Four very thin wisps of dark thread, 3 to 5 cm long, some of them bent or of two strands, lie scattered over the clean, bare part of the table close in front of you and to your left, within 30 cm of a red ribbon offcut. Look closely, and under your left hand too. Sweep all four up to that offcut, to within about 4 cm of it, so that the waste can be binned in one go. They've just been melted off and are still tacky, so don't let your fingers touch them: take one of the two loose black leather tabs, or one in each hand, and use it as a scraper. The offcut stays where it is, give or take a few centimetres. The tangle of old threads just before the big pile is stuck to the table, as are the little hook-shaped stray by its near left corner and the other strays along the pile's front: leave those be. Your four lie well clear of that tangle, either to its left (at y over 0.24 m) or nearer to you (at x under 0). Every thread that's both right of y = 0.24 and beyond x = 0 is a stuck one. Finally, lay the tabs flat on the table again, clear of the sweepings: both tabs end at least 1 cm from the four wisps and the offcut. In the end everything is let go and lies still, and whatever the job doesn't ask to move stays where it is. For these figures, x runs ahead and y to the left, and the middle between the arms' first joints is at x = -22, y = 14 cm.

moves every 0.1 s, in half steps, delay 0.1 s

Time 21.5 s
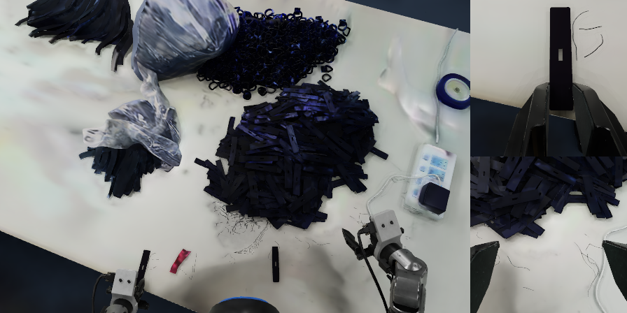C564 R583711308472563572594502535082e589698239 L447748280510574566599501484018e433673235

L541502482
L532502481496502498500e500504502
L516504482e496506480
L513506485
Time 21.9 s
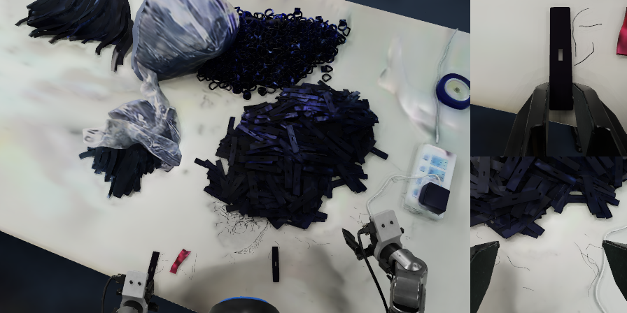C564 R583711308472563572594502535082e589698239 L452747280510573567599501484018e434673237

L498502482498500498500
L489492487506500497500
L478482506508502499500
L476476522508502499500
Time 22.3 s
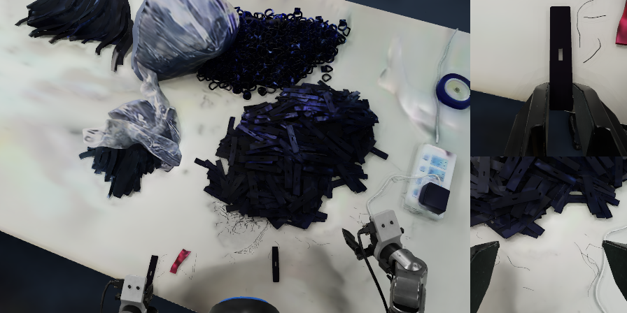C564 R583711308472563572594502535082e589698239 L449747278510573567599500485018e433673232

L480480520
L487486515
L491494511
L491500509
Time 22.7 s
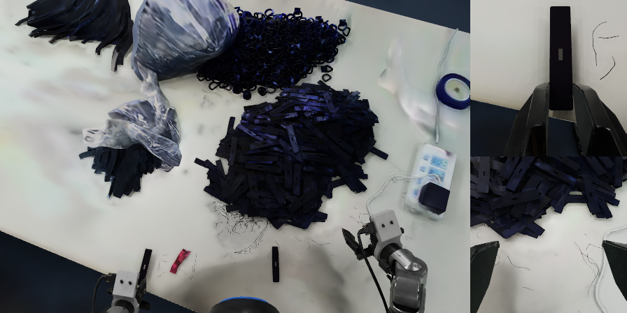C564 R583711308472563572594502535082e589698239 L447744281511572569599500484018e433672229

L487502509498500500500
L487502511
L487502511496498500500
L487502511
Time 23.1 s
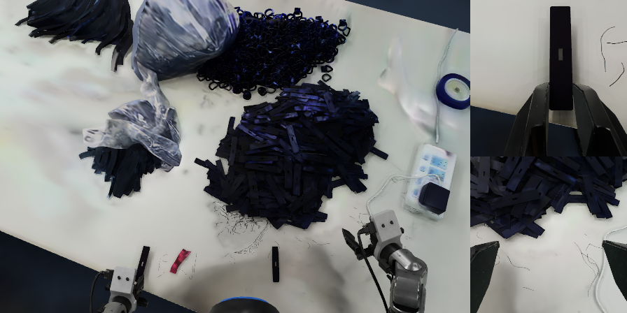C564 R583711308472563572594502535082e589698239 L445745283511573568599500483018e433672230

L493500507
L496500502
hold
hold
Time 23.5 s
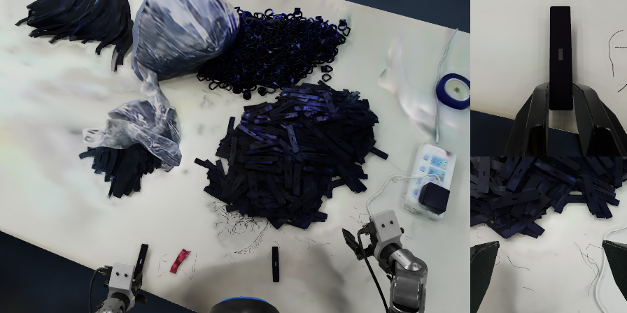C564 R583711308472563572594502535082e589698239 L444745284511573567599500484018e433672232

hold
L500506498
L500512498
L498514498
L496514496
L496514496
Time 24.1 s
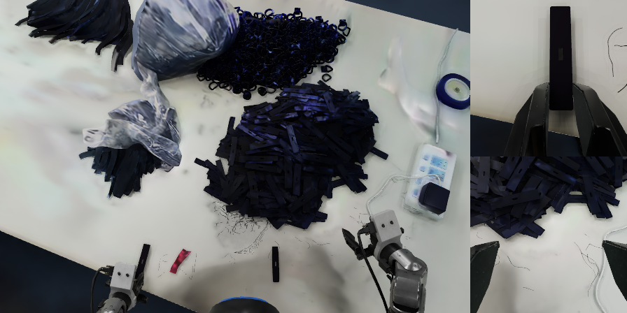C564 R583711308472563572594502535082e589698239 L445747284512573567599500483018e433673235

L496508496
L492502497
L491500495
L497502494
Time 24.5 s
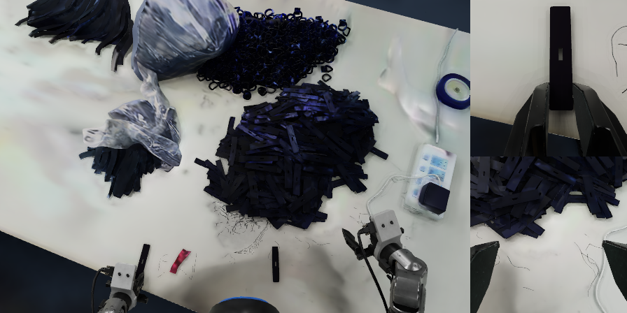C564 R583711308472563572594502535082e589698239 L444748284511573567599500484018e434673238

hold
hold
hold
L500502498500502500514
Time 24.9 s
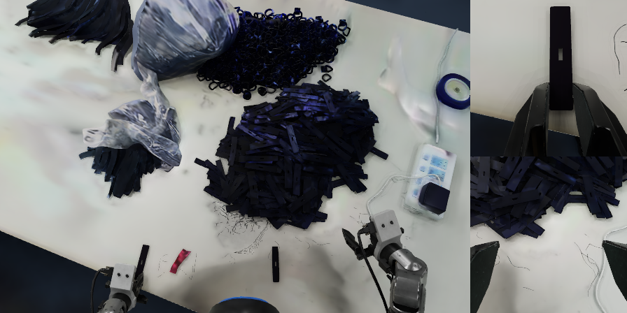C564 R583711308472563572594502535082e589698239 L444748284511573567599500484018e434673238

L500502500500502500507
L500500500500500500512
L498500498500498500507
L500492500500500500507
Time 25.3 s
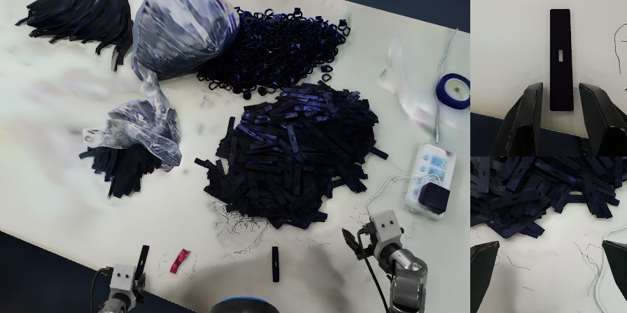C564 R583711308472563572594502535082e589698239 L443748284510573567599500484033e434673236

L502482502
L497464494500502500508
L497454486498504500507
L490424483500506500518
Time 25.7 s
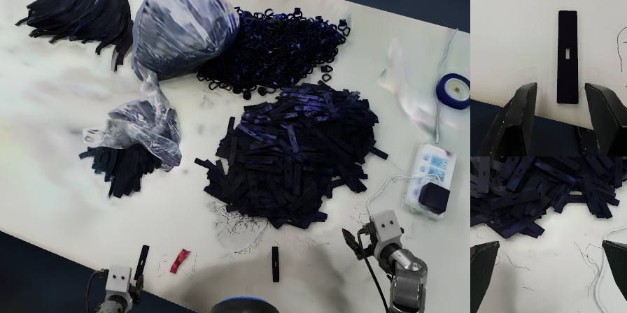C564 R583711308472563572594502535082e589698239 L441744281509574567599500488042e434672226

L491400487502508502514
L496424496502508502508
L507458509504508502500
L509488511502506500500
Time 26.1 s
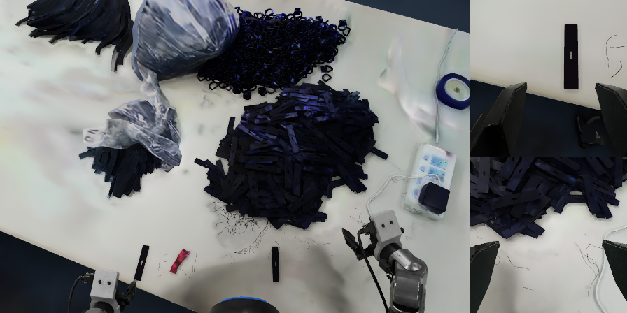C564 R583711308472563572594502535082e589698239 L440732279510574567599500485056e437668215

L502494504
L502496504
L500496502
hold
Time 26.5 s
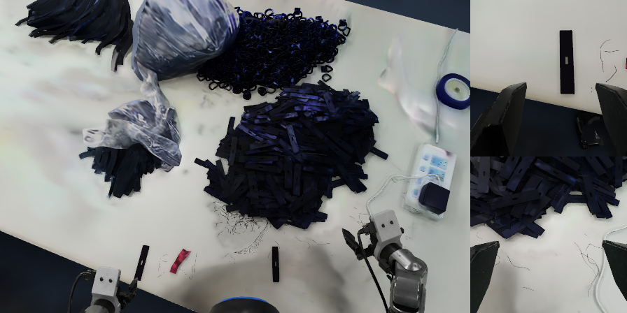C564 R583711308472563572594502535082e589698239 L440731280511573567599500484056e437668215

hold
hold
hold
hold
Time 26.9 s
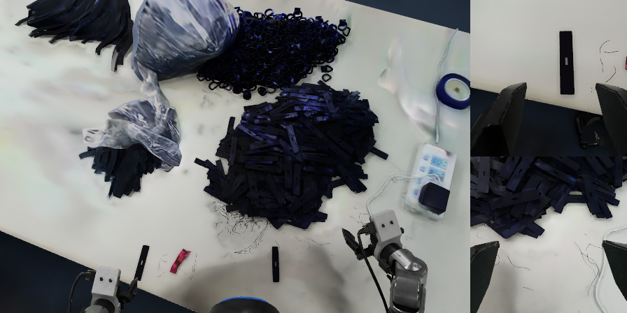C564 R583711308472563572594502535082e589698239 L440731280511573567599500484056e437668215

hold
hold
hold
hold
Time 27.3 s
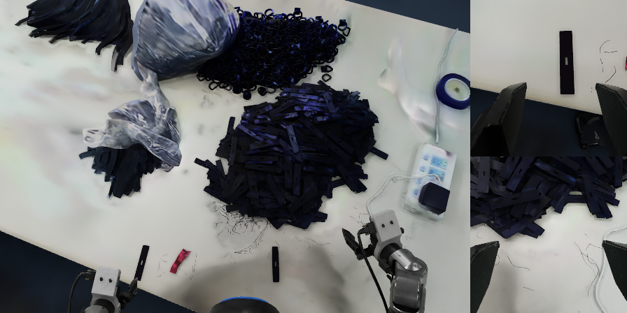C564 R583711308472563572594502535082e589698239 L440731280511573567599500484056e437667215

hold
hold
hold
hold
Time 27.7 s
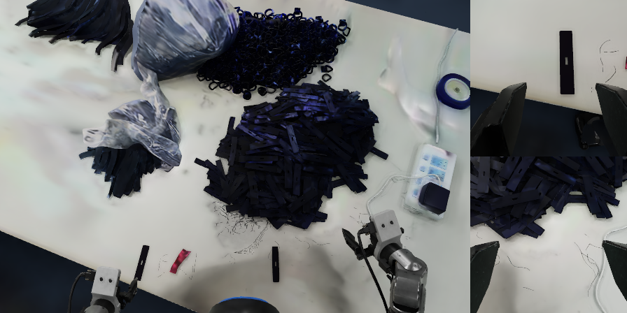C564 R583711308472563572594502535082e589698239 L440731280511573567599500484056e437667215

hold
hold
hold
hold
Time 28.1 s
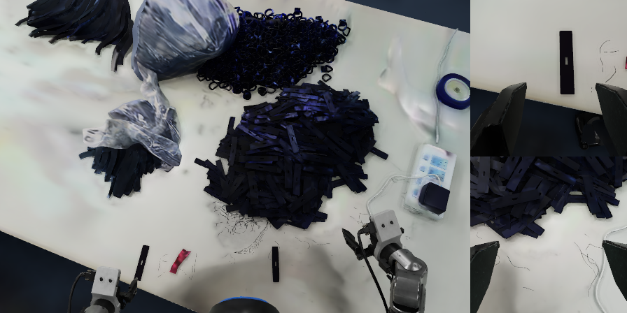C564 R583711308472563572594502535082e589698239 L440731280511573567599500484056e437667215

done
